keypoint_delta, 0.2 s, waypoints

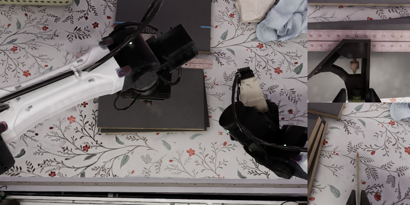R 191 829 254, -5 73 68, 98 -9 17, 7. L -23 770 275, 4 98 20, 100 -2 -7, 28. Camera 875, -1 95 30, 100 1 0

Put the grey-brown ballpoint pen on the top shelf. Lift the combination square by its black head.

R492473505490485510476490508 L514513498460499514515497505
